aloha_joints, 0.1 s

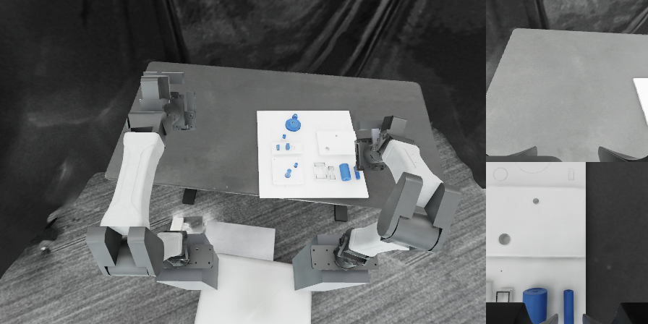R joints -19 85 51 -32 -6 -19, 280 -341 50, 42 -2 -91, 3 -100 4, 29. L joints 0 73 72 -41 0 1, 342 248 229, 75 -1 -66, -2 -100 -1, 74. Camera -131 50 871, 47 1 -88, 1 -100 -1
[-0.006, 1.274, 1.263, -0.710, 0.008, 0.017, 1.00, -0.330, 1.486, 0.893, -0.561, -0.113, -0.340, 0.39]

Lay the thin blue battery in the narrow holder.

[-0.006, 1.274, 1.263, -0.710, 0.008, 0.017, 1.00, -0.326, 1.539, 0.905, -0.561, -0.114, -0.346, 0.40]
